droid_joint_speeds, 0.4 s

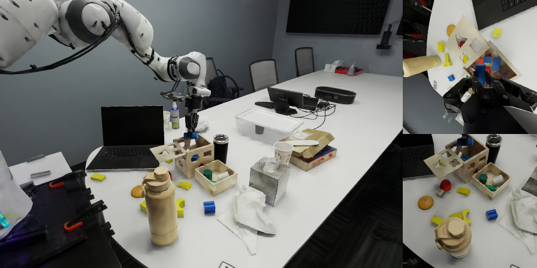R joints 14 57 -8 -70 -4 108 64, 660 59 187, -29 -21 -93, 77 53 -36, 29. Camera 124 -655 630, 57 69 -44, 76 -64 -1

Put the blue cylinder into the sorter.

[-0.02, 0.19, 0.00, 0.02, 0.01, 0.17, 0.01, 1.00]
